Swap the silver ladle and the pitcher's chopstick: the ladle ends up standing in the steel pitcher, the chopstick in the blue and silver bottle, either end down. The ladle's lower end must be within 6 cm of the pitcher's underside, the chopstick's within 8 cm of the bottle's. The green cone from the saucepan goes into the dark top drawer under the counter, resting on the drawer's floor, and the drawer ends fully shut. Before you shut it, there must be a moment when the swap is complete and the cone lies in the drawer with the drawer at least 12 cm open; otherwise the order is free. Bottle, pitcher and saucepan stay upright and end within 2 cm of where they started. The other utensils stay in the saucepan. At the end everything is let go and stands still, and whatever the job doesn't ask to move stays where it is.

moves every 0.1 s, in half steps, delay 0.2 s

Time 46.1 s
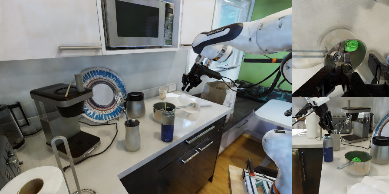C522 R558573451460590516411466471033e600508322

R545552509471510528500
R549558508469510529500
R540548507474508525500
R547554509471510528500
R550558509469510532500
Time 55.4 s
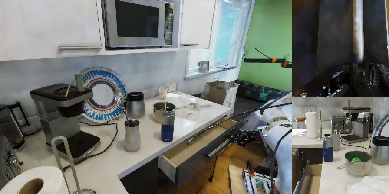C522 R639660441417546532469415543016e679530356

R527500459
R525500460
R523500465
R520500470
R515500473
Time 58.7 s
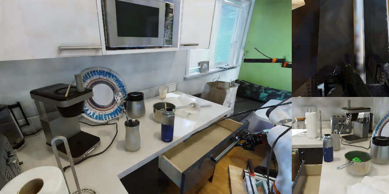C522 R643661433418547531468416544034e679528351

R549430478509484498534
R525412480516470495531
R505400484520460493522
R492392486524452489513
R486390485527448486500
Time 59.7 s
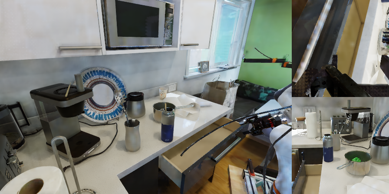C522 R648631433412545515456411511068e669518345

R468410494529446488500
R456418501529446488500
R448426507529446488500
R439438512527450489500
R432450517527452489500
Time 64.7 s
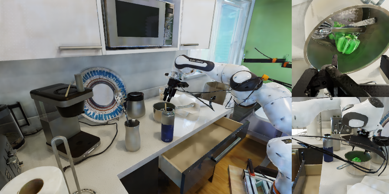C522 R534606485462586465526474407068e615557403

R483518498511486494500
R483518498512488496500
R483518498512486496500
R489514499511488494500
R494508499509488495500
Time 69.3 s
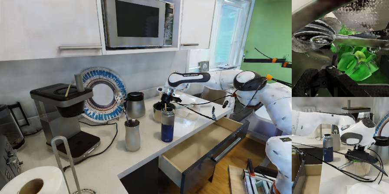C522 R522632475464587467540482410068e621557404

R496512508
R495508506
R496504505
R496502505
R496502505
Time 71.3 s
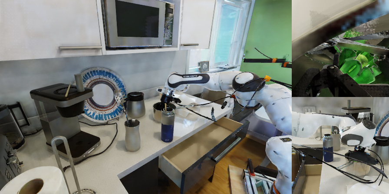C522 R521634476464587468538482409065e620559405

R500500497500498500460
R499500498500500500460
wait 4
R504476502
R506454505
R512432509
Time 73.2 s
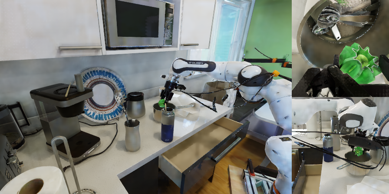C522 R529607481463589474529484405064e623549400

R596480454501530492490
R589496449501528492490
R590502446501526492490
R590506443501526492490
R590508443501528492490
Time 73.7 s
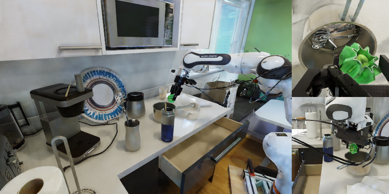C522 R546600479464591480512484402064e637538393

R568508450501524492490
R569510449501524492490
R572512449501524492490e537442421
R582512449501528492490e540442414
R566514454500524493490
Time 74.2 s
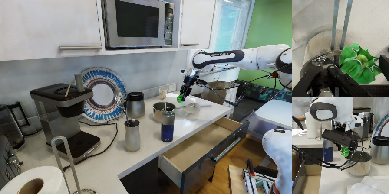C522 R560599475465593486501485401064e647529383

R569516455500524493490
R570518454500526493490
R581518451500528493490
R564518456500524493490
R569520455500524493490
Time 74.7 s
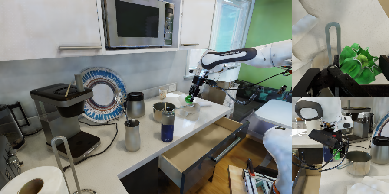C522 R576599471467594491488487402064e654523372

R570524454500526493490
R579526452500528493490
R564526458498524494490
R565528457498526494490
R567530456498526494490
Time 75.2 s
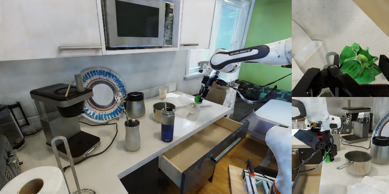C522 R591598467471596497476489404064e658517360

R576530454500528493490
R559530459499524496490
R565534460498524494490
R569538459500526493490
R580542456500528493490
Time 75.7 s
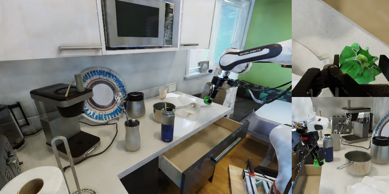C522 R605598464473596501464491407064e660515350

R562540462500524493490
R561550461500524493490
R561558461500524493490
R559562459500524493490
R558576460501526494490
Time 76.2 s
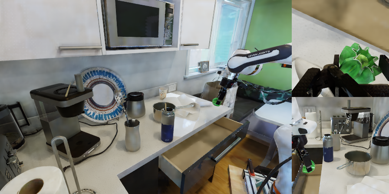C522 R618599461477597505453494412064e662513342

R552588463499526496490
R538588464500522497490
R527602466498520497490
R521612471498518497490
R518620474499518496490
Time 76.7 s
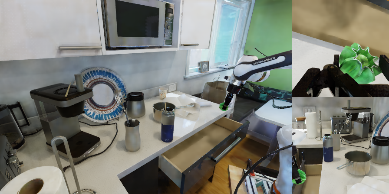C522 R631609458482598510442497419064e663513338

R510626477498516494490
R503628478498516494490
R500610480496514495490
R498610481496512495490
R499610483496512495490
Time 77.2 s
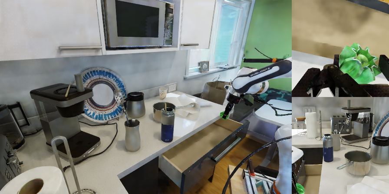C522 R634624457483598512437499422064e661513341

R500592480498512497490
R497594480498512497490
R498598481499512498490
R499610483499512498490
R495590481499510498490
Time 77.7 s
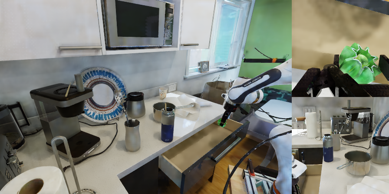C522 R633641458486598512434500425064e659515352

R489594483498510501490
R486596488500510503490
R487604490499510506490
R485588491499508506490e532546551
R486578495499508508490
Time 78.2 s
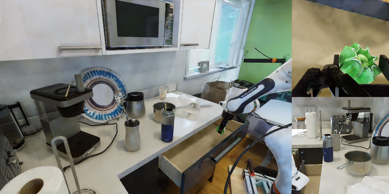C522 R633654458490599512433502426064e659518361

R488568501500508507490
R491560502500508507490
R491554502500508507490
R490546500500508507490
R493538500501508504490
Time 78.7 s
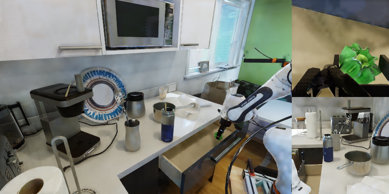C522 R632668458490599511433501426064e662525370

R493534500501508504490
R493530498501508504490
R493528498502508506490
R493528498502508506490
R495524496502508506490
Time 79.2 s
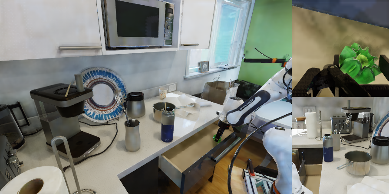C522 R631673459490599511432501426064e663529374

R495518496501508504490
R496512495501508504490
R496508495501508504490
R498506494501508504490
R498508494501508504490
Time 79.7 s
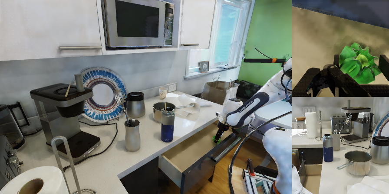C522 R630676459489599511432501426064e663531376

R498506494501506504490
R498506494
R498502494
R500500493
R501498494
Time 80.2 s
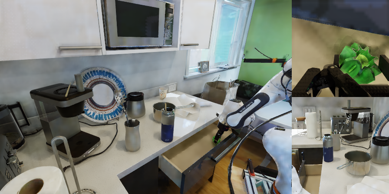C522 R630677459488599512430500429064e664532376

R501498494
R501496494
R502496496
R502496496
R502496499
R500496500
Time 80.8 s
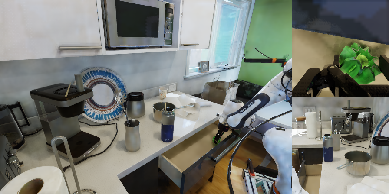C522 R630677459487599512430499429064e664532376

R500496500
R499496498
R500496500502498499514
R502496499502498499514
R502496499500500500514
R502498499500500500508
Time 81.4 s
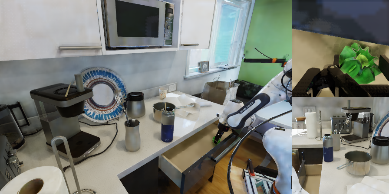C522 R630677459487598512430500429067e664532376

hold
hold
hold
hold
hold
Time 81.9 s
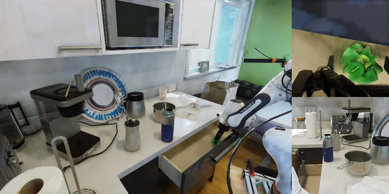C522 R630677458488598512430500429078e664531375

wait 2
R505456494
R511412489
R519374483
R529356472
R530354464495498494500
R527358459495498494500
R520406464495498494500
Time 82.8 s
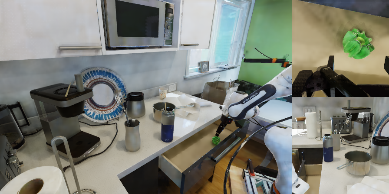C522 R631659459485598514430500429078e664523364

R514452472495498494500
R506488478495498496500e489490483
R496500485e505500494
R495502491495500504500
R496500495
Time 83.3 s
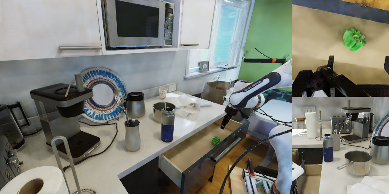C522 R635644455489598514430503429078e657514351

R496500498
R494498502
R492498503
R494498505
R496498505
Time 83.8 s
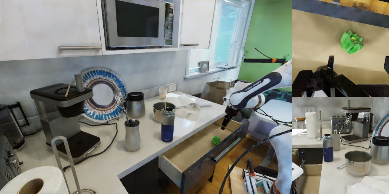C522 R635644454489599512430501429078e657514351

R499496506
R501496504
R501498504
hold
hold
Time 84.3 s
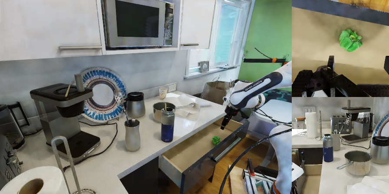C522 R634644454487598512430500429078e659514351

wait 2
R515500473499502498500
R530500447498506497500
R541500428498508497500
R551504413496510495500
R554508403495510494500
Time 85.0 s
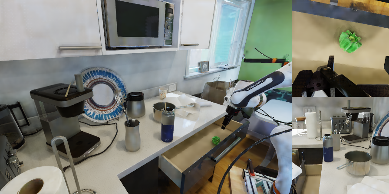C522 R636643452487598512429499430078e659514348

R548512405495510494500
R547518401495510494500
R546522399495508494500
R535522418495506494500
R527530424496506495500
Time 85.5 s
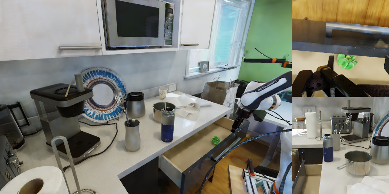C522 R645641439489599511424499435078e659511335

R519536427496508498500
R514550433496508498500
R510560441499510498500
R503568458499508498500
R503576465499508496500
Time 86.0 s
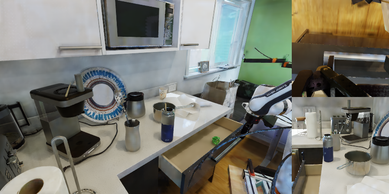C522 R652645428492599509422499437078e658510328

R500574474498506494500
R503570480498504494500
R503562488498504494500
R504554492501504494500
R503544498501504494500
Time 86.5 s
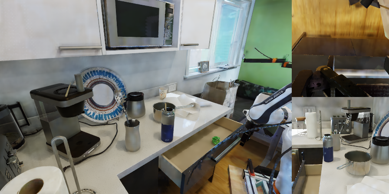C522 R652656424491599509420498440078e658511335

R502536503502504496500
R497528512505506496500
R494522522505506496500
R490516533508506497500
R485510539509504498500
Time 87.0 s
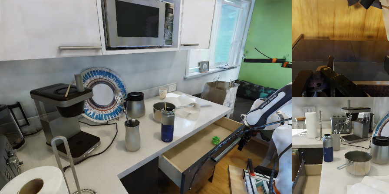C522 R650664424491599508420497440078e657512345

R478506550511504501500
R473502554511504504500
R466502564512504506500
R458500573513504507500
R444498591517502509500
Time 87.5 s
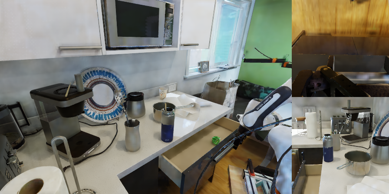C522 R647665429491599510419499441078e657513351

R434496604520500510500
R446496587517500509500
R444496591519500511500e526532543
R444496594519502511500
R457496576516502508500
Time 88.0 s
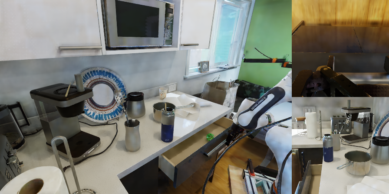C522 R639666440488598514419499441078e659517358

R452496585517502509500
R447494591517502509500
R457494579516502508500
R455492583516500508500
R454492581518500507500
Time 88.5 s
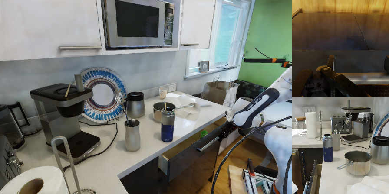C522 R631666450484597519419498442078e660521364

R455492580518500507500
R466490567515502506500e503522530
R469488562515502506500
R474488558515502506500
R476488554514500505500
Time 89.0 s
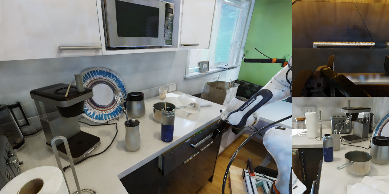C522 R625667458482596523419498441078e660524370

R477488553514500505500
R479486551514500505500
R478486550514502505500
R478486550515502503500
R479486549515502503500
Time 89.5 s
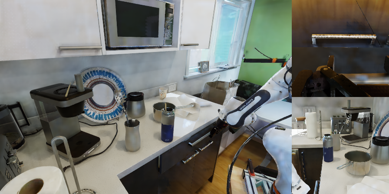C522 R622667462480595524419498441078e661527372

R481484545512502503500
R485484539512500503500
R490484536512500503500
R490482533511502501500
R492482532511502501500
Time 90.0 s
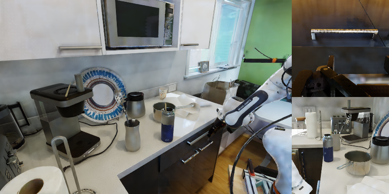C522 R620667465479594526419498441078e660528374

R492482532511502501500
R493482530511500501500
R494484525508500501500
R496488518
R499494508
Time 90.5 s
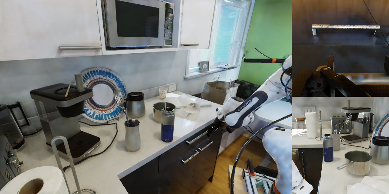C522 R619667467478593529419499442078e660528375

R500494507
R500494507
R500494507
R500494507
R500494507
R500494507
R500494507
R500494507
R500494507
R500494507
R520472480
R537450454
R555428427
R568416402
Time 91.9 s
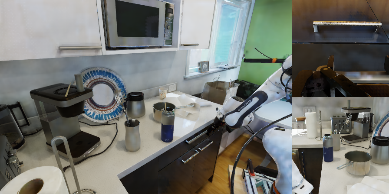C522 R619666468478593530419500442078e660528375

R558448398494500495500
R540492398487498493500
R517522411482498493500
R501530423484496495500
R500530432484496495500
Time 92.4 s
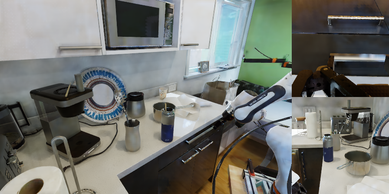C522 R629650465477590537418503443078e667521358

R506530435484498495500
R507526444486498495500
R506516462490500497500
R504508479
R502502493
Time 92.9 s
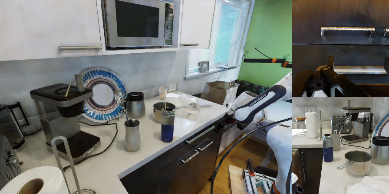C522 R628653457478592532419500442078e665520357

hold
R499500506
R498500507
R498500507
R498500507
R498500507
R498500507
R498500507
R498500507
R498500504
R498500504
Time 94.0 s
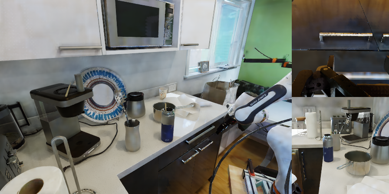C522 R629654455479593530419500442078e664519356

R497502502
R497502502
hold
hold
hold
hold
